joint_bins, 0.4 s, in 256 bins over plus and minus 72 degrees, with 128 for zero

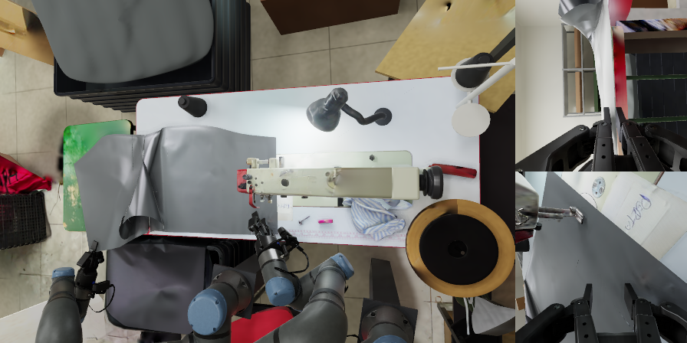R joints 134 -58 144 -222 -91 90, 276 191 30, 53 49 -69, -50 -48 -72, 40. L joints 187 -33 80 -59 -164 -103, 53 850 8, 99 -14 -6, -6 1 -100, 9. Camera 464 -140 1218, -3 29 -96, 13 -95 -29

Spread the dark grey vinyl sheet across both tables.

128 128 128 128 128 128 116 128 128 128 128 128 128 14
